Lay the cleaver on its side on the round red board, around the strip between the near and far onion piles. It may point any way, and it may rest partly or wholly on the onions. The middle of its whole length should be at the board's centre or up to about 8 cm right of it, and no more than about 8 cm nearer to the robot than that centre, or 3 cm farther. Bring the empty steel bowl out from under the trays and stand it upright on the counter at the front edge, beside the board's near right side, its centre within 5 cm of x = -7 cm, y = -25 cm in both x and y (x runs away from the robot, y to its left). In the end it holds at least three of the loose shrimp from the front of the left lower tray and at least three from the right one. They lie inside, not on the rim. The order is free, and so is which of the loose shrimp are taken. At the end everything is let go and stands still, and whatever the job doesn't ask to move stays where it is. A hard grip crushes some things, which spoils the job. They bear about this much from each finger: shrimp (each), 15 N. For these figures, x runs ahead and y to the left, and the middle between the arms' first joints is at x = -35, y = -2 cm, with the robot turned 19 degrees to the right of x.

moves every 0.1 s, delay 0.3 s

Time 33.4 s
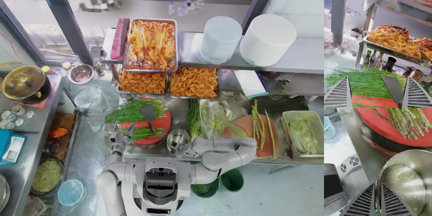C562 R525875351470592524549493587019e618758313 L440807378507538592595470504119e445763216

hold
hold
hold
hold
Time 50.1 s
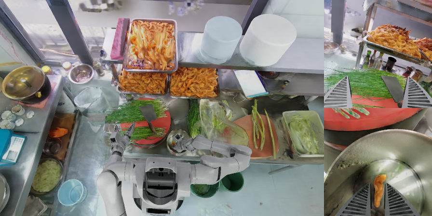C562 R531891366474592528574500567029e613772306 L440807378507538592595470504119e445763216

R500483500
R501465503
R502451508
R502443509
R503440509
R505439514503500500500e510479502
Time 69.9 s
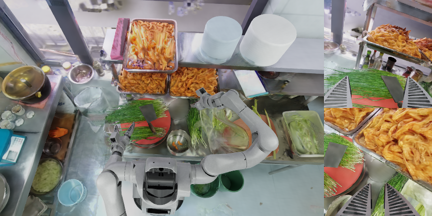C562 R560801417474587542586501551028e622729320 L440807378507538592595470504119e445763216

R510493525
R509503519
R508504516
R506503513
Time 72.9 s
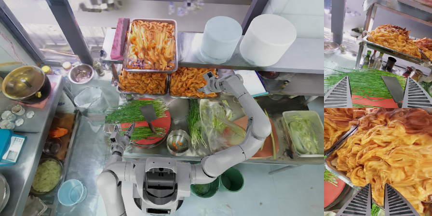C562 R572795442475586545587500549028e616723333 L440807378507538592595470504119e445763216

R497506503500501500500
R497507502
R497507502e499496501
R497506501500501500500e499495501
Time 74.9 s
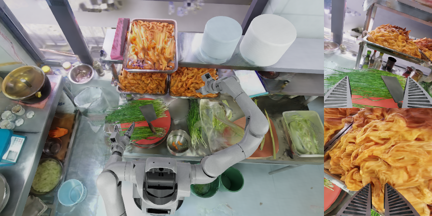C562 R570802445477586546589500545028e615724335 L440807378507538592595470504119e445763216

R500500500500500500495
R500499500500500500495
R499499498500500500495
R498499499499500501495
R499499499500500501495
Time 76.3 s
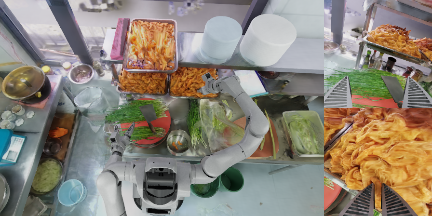C562 R571800444477586545589500546015e615723335 L440807378507538592595470504119e445763216

R501484497
R499492499
R499497499
R499497500
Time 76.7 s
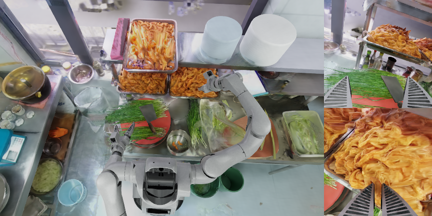C562 R572793444477586545589500545015e615721334 L440807378507538592595470504119e445763216

R499497500
hold
hold
hold
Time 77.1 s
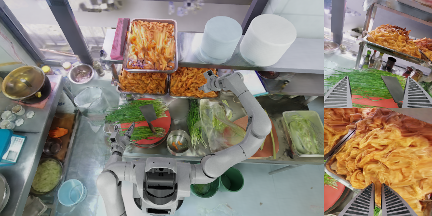C562 R571792443476586545589500546015e615720334 L440807378507538592595470504119e445763216

hold
R496500491
R493500483
R490501474
R489501468
R489501468
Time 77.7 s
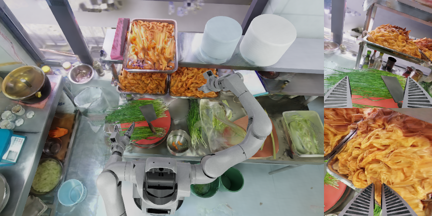C562 R570791441476586545589501546015e616720333 L440807378507538592595470504119e445763216

R489504470500500499500
R488508469
R486512468
R492509480
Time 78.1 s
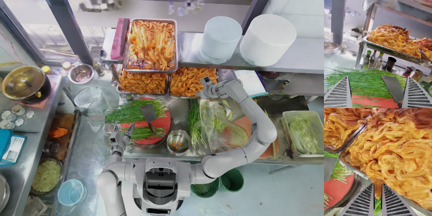C562 R564792429476586545589500546015e620722326 L440807378507538592595470504119e445763216

R492512482499500500500e504500491
R490518477498500499500e504502490
R486518474
R492513484
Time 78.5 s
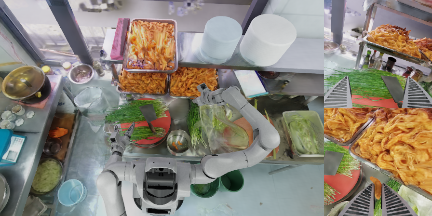C562 R559796419477586545589500546015e622723320 L440807378507538592595470504119e445763216

R493520483498501500500
R491527480
R487533475497500500500
R492523483
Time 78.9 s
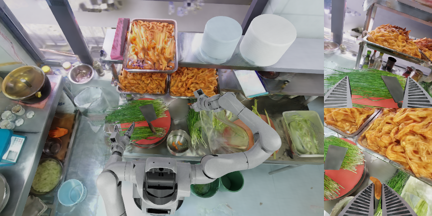C562 R555800412477587544588499547015e623724317 L440807378507538592595470504119e445763216

R493523485498500499500
R492529482
R489535477497500499500
R494524485
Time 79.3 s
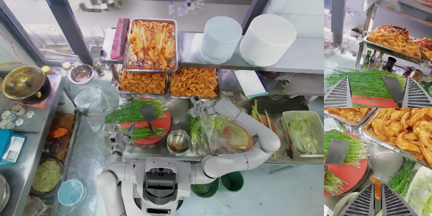C562 R551808405478588542589500546015e624727315 L440807378507538592595470504119e445763216

R493523485
R491528482498500499500
R489535477497500499500
R493523486
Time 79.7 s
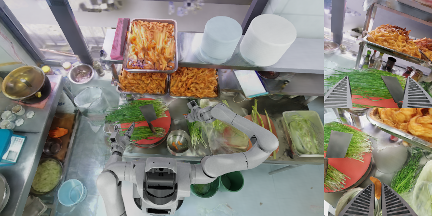C562 R547818399479589541589500546015e624730315 L440807378507538592595470504119e445763216

R493523484498499499500
R492528482
R489535476498500499500
R492524483
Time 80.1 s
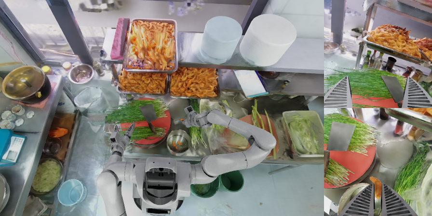C562 R544827393480590539589500546015e624733315 L440807378507538592595470504119e445763216

R492524484498500499500
R492529483
R490535478498499499500
R491537480
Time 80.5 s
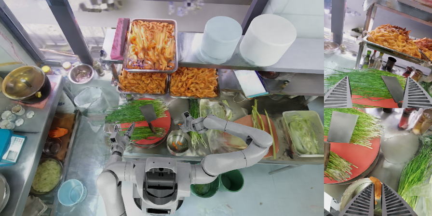C562 R541836387480591537589500546015e623736316 L440807378507538592595470504119e445763216

R492539482498500499500
R494538484
R496539487498500499500
R498541489
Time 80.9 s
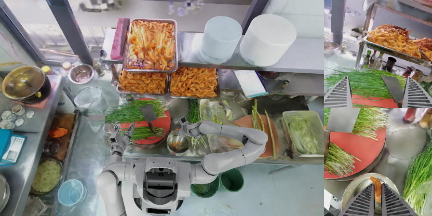C562 R537848381481591536588500547015e621741318 L440807378507538592595470504119e445763216

R498537490
R498537492
R499540494
R500536494
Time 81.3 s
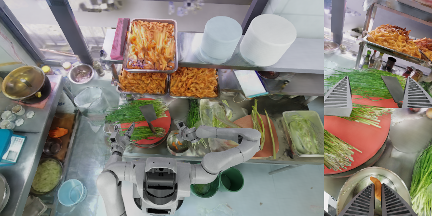C562 R535862378482592535589499547015e619746321 L440807378507538592595470504119e445763216

R500532493
R501528495
R501525494
R501521495
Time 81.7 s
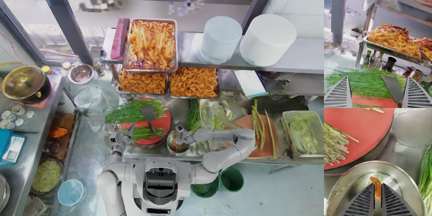C562 R534874378482592535589499546015e616752323 L440807378507538592595470504119e445763216

R500518495
R500512495
R500511495
R501511496
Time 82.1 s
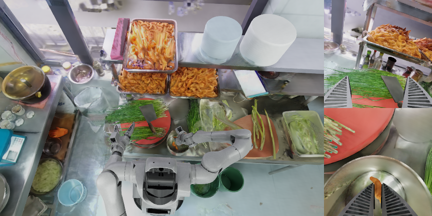C562 R535882378482592535589500546015e614755324 L440807378507538592595470504119e445763216

R501511496
R501510496
R501509496
R501509496
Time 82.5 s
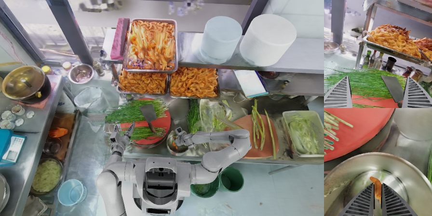C562 R534884378482592535589500546015e614757324 L440807378507538592595470504119e445763216

R501509496
R501507496499499500514
R501505496499499500514
R502504497500499500509e501504495
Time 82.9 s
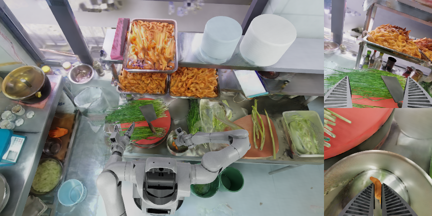C562 R534887378482592535589500546015e613758324 L440807378507538592595470504119e445763216

R502503497e501504495
R502503496
R500501498
hold
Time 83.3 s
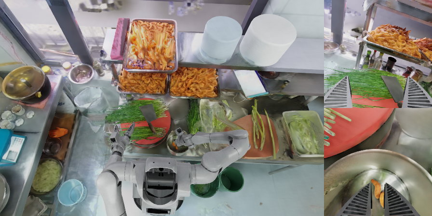C562 R534888377482592534588500547027e613759324 L440807378507538592595470504119e445763216

hold
hold
hold
hold
hold
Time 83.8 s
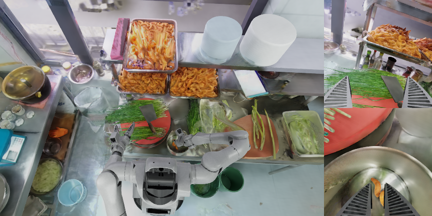C562 R535889377482592534588500547027e613759323 L440807378507538592595470504119e445763216

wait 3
R500492500
R500483500
R501465503
R501452504
R500444507
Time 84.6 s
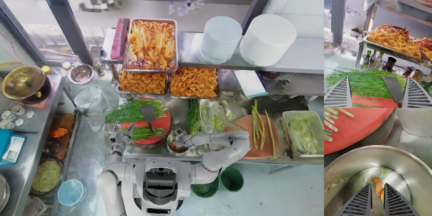C562 R534887376481592534588500548027e614758323 L440807378507538592595470504119e445763216

R500441508
R497440514502498501500e510482492
R495441519504496502500e508484493
R493449520504495503500
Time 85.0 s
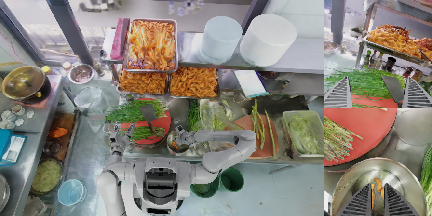C562 R534869375482593533588501548027e618751321 L440807378507538592595470504119e445763216

R488450526505493504500
R485452534507492505500
R483454536508491505500
R484455539509490505500
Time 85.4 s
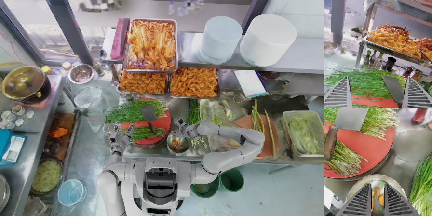C562 R532850381477591536585501552027e620745319 L440807378507538592595470504119e445763216

R484456540509490505500
R485457539508490505500
R484456539508490505500
R483456539508490506500e496495510
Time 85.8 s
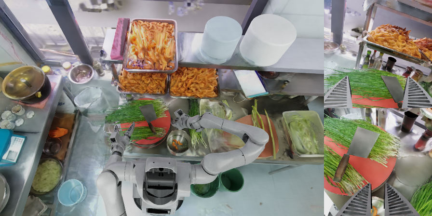C562 R524830396464584541576501565027e621739321 L440807378507538592595470504119e445763216

R483456539508491506500e495497511
R483466536507491505500
R481469537508491506500
R480473537508493507500
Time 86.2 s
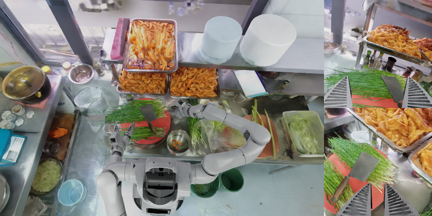C562 R517812412452575545566497575027e620735324 L440807378507538592595470504119e445763216

R482480535508495507500
R484487530507496506500
R483491530507497506500
R482493532507498506500e489518511
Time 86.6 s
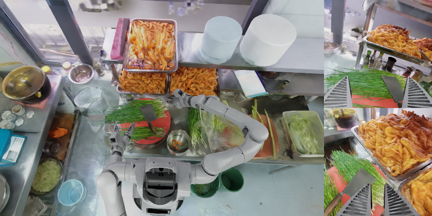C562 R511801427441566547557493582028e618735329 L440807378507538592595470504119e445763216

R483496528507498506500e489519510
R483506525506498506500
R483507529506498507500
R484506525505499506500
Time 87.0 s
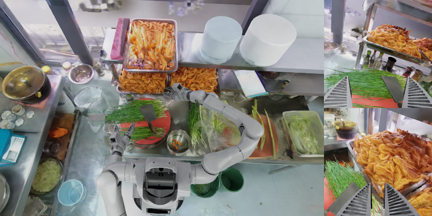C562 R506796440435556551555488583028e614739333 L440807378507538592595470504119e445763216

R486507521505499505500
R487505520505499505500
R489505517504499504500
R491504513503499503500
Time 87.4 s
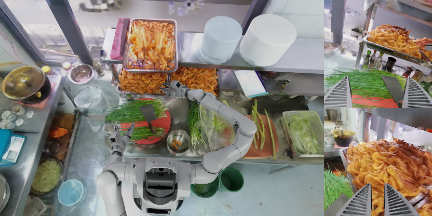C562 R501796451430546555554484582028e610745337 L440807378507538592595470504119e445763216

R492502511503499503500e490514504
R495501507e493512502
R496504504
R496503505501500501500
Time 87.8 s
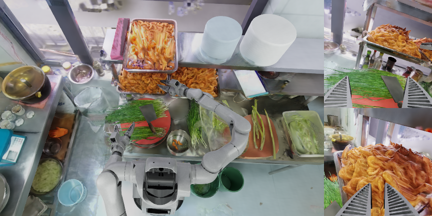C562 R497797458428539557554482582028e606750339 L440807378507538592595470504119e445763216

R495499507502500502500
R496499506
R497499506502499502500
R496498506
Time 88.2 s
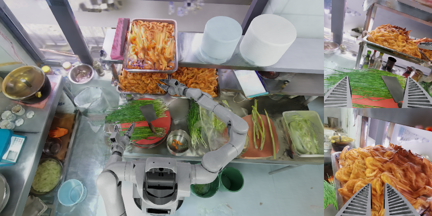C562 R496798460427537557554481582028e604753340 L440807378507538592595470504119e445763216

R496499505
R497498503
R498498502
R499498501
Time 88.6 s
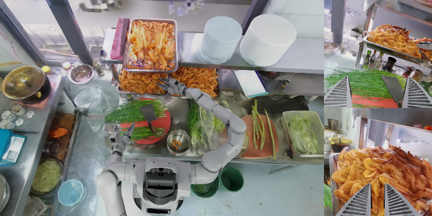C562 R495799463426535557554481582028e602754341 L440807378507538592595470504119e445763216

R499498501
R499498501
R499498501
hold
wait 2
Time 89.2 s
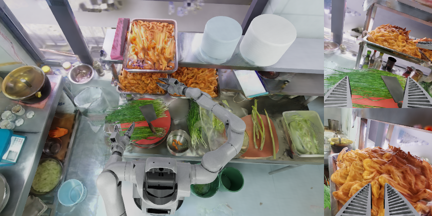C562 R495799463426535557554481582028e601755341 L440807378507538592595470504119e445763216

R499502500501499501500
R497504501501498501500
R498504501
R497504501500498500500
R497505500500497500500
R497505501500496500500
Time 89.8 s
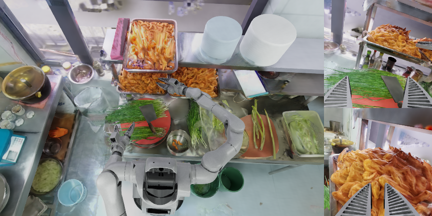C562 R494799464424533556553480583028e600756342 L440807378507538592595470504119e445763216

R496505501
R496505502500498500500
R496505500
R496505501
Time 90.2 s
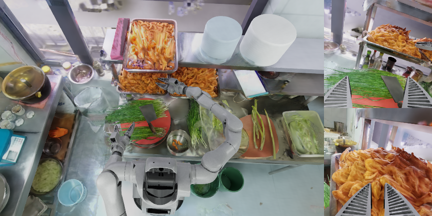C562 R493800464422533553549480585028e598756343 L440807378507538592595470504119e445763216

R496505501
R497505501500499500500
R496505501
R496505502
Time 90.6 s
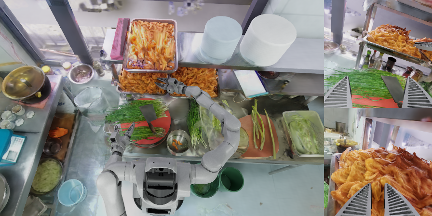C562 R492801465421533552548480585028e596757344 L440807378507538592595470504119e445763216

R496504501
R496504501
R496504501
R497504501
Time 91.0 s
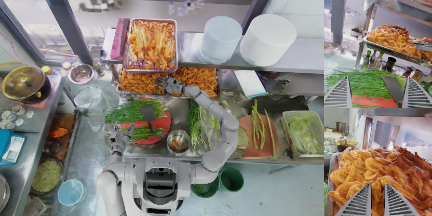C562 R490802466421533552548480586028e594758345 L440807378507538592595470504119e445763216

R498503500
R499502499
hold
hold
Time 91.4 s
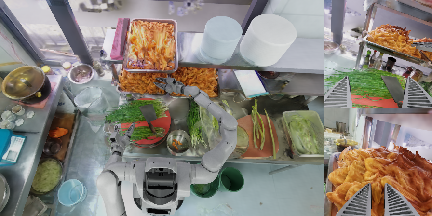C562 R489803467421533552548480586028e593759346 L440807378507538592595470504119e445763216

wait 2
R500501499500500500495
R500501499500500500495
R501501500500500500495
R501501500500500499495
R501501500500500499495
R501501500500500500495
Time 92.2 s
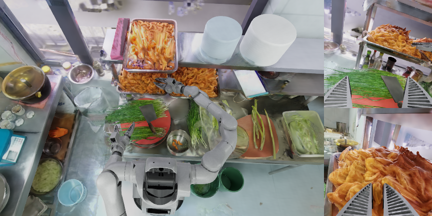C562 R489803466421533552548480586023e593759346 L440807378507538592595470504119e445763216

hold
hold
hold
R500492498500500500495
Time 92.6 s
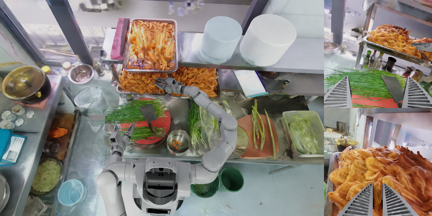C562 R489803466421533552547480586018e593759346 L440807378507538592595470504119e445763216

R501485497500500500509
R502479491
R503476487
R502483492
R502491499
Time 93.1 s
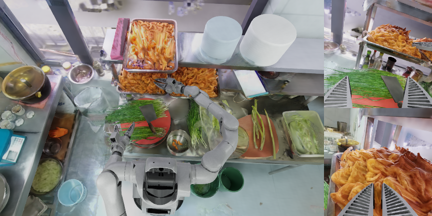C562 R489801464421533551547480586016e595757345 L440807378507538592595470504119e445763216

R500495501
R499495501
R499495502
R499495502
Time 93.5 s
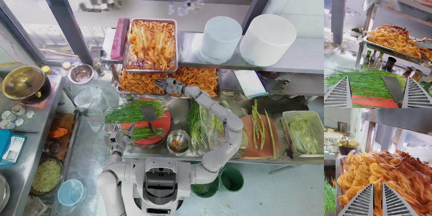C562 R490797461421534551547479586017e599755344 L440807378507538592595470504119e445763216

R499496501
R500497501
R499498501
hold
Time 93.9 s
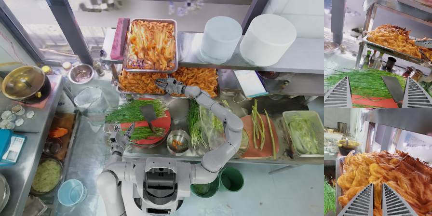C562 R490797462421533551547480586017e599755344 L440807378507538592595470504119e445763216

hold
hold
hold
hold
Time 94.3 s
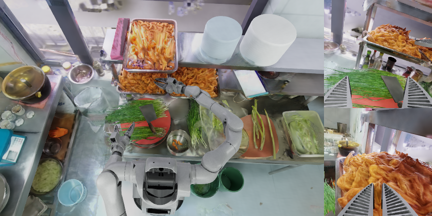C562 R489796462421533552547480586017e599754343 L440807378507538592595470504119e445763216

hold
R504500493498501498500
R508500486497501497500
R514500476495501495500
R519503469493502493500
R519504471494502493500
R519503471494502493500
R520504468493503493500
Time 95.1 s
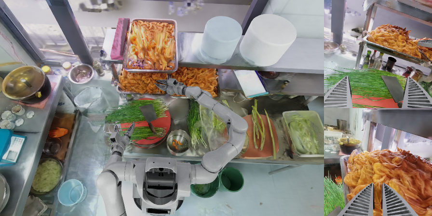C562 R492795455423539551548483586017e604751341 L440807378507538592595470504119e445763216

R521503466492503493500e516491485
R515503479495501495500e509497490
R514507478495502495500
R517512469493502494500
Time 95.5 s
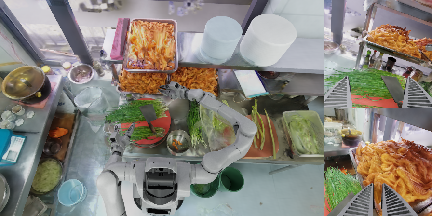C562 R498795443429550549549487586017e611745336 L440807378507538592595470504119e445763216

R520506467493502493500
R514502481496502496500
R513505482497502496500
R516510475495503495500
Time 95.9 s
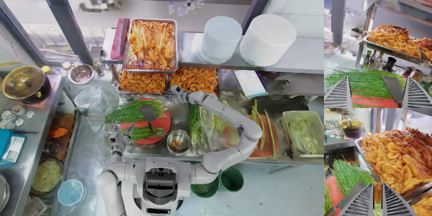C562 R504798432434560545551491586017e615742332 L440807378507538592595470504119e445763216

R519512469494503494500
R513507481497502496500
R512511483497502496500e504505492
R514517477496503496500e505506490
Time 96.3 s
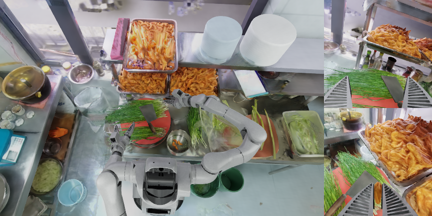C562 R509801422439567543553494585017e617740328 L440807378507538592595470504119e445763216

R517529467493504495500
R512520478496502496500
R511521480496502497500
R514526476496503496500
